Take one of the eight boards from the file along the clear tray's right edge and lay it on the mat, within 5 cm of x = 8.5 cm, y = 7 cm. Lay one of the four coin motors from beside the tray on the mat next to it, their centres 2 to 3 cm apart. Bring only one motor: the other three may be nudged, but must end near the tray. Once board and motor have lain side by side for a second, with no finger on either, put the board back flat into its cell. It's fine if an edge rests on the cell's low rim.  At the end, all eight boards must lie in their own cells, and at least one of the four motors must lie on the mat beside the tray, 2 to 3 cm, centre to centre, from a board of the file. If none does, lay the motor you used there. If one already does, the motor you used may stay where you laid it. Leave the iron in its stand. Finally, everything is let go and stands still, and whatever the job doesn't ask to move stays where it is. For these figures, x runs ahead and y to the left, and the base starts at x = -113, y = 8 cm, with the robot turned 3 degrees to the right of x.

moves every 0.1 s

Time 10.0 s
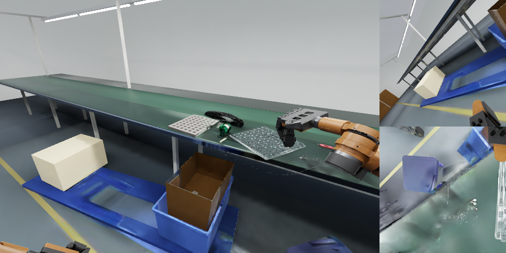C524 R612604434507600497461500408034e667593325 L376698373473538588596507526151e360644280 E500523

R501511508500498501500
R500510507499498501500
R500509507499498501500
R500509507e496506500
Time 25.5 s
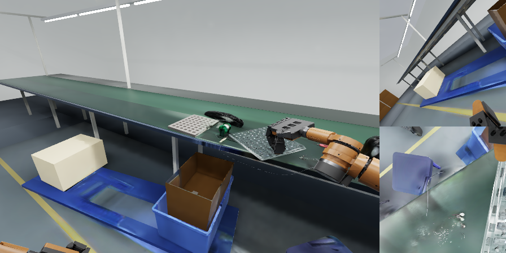C524 R606617441503600496468497405034e661598326 L376698373473538588596507526151e360644280 E500523

R498500499
hold
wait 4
R499499499
R498499499
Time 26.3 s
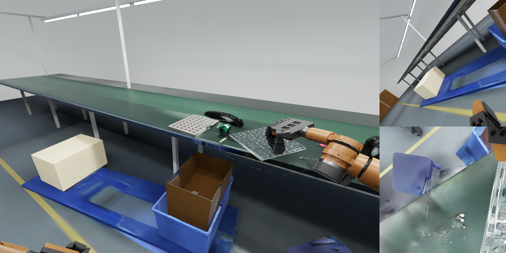C524 R605617440503600496468497405034e661598326 L376698373473538588596507526151e360644280 E500523

R498499499
R498499499
R498499499
R498499499
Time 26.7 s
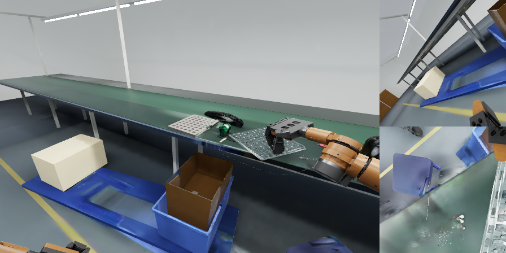C524 R604616440503600496468497405034e661598326 L376698373473538588596507526151e360644280 E500523

R498500499
R499500499
R499500499
R498500499
